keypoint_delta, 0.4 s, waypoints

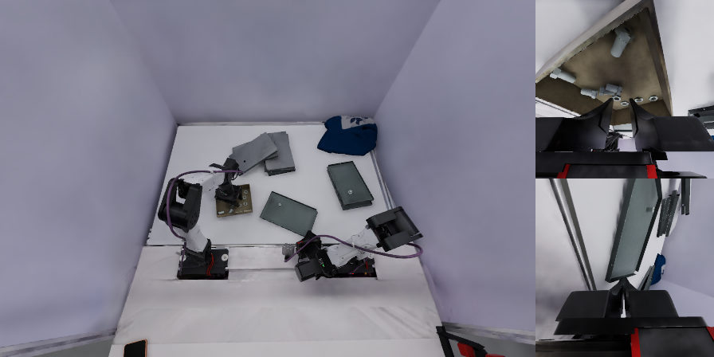R 176 933 262, -31 55 78, -4 -82 57, 0. L -143 945 419, 2 100 0, 31 0 95, 34. Camera 969, 0 87 50, 100 0 0

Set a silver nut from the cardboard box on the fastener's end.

R499515500500497503501497503 L506506493495501490495499499
